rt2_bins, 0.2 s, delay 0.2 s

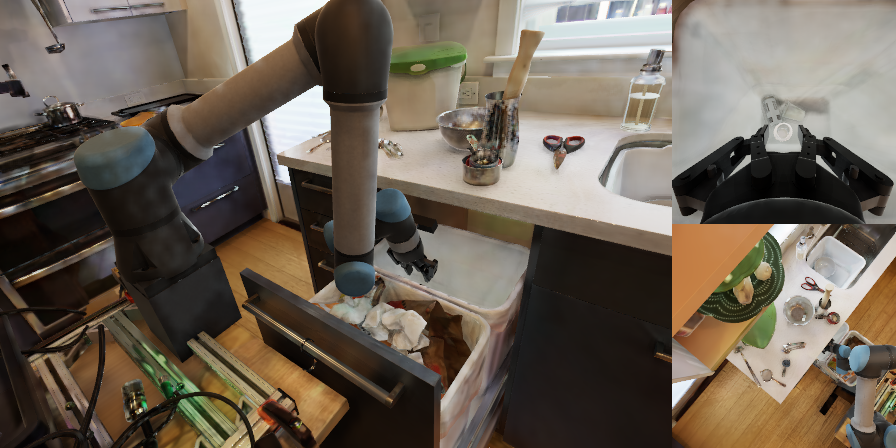R 492 -247 -259, 39 0 -92, 0 -100 0, 46. Camera -165 -643 369, 60 62 -51, 65 -74 -13

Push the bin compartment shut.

0 124 128 138 129 122 127 117
